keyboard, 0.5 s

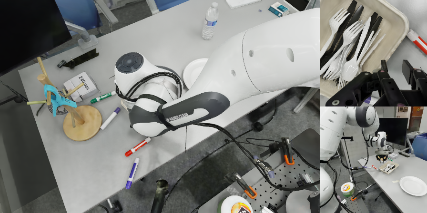R -79 736 313, -1 100 -1, -20 -1 -98, 30. Camera 827, 0 89 45, 100 0 0

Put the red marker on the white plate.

> a6 f2 s30 q21 z8
